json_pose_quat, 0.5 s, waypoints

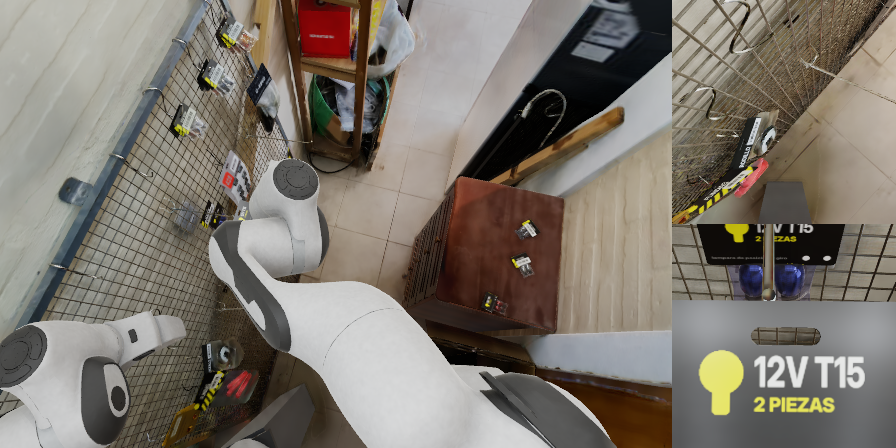R 475 -74 489, 26 30 -92, 78 -63 1, 40. L 321 233 501, -2 0 -100, 1 -100 0, 78. Camera 169 -118 1219, 29 -13 -95, -44 -90 -2
{"right": {"position": [0.475, -0.074, 0.489], "rotation": [0.084, -0.883, -0.423, -0.185], "gripper": 0.040}, "left": {"position": [0.321, 0.233, 0.501], "rotation": [0.002, -1.000, -0.004, 0.008], "gripper": 0.078}}

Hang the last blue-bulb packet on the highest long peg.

{"right": {"position": [0.481, -0.061, 0.481], "rotation": [0.091, -0.880, -0.425, -0.191], "gripper": 0.037}}
